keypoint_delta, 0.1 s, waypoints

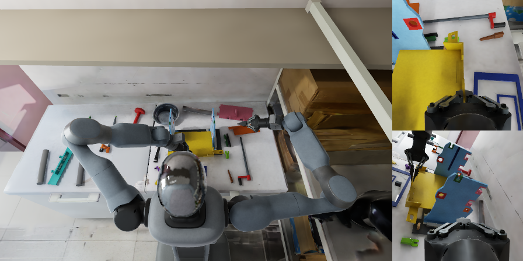R 233 936 678, -76 55 36, 10 -44 89, 0. L -28 1085 557, 52 85 8, 2 8 -100, 5. Camera 1177, -1 83 56, 100 1 0

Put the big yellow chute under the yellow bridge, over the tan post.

R501499502499501498499501498 L498506502500500505500500495
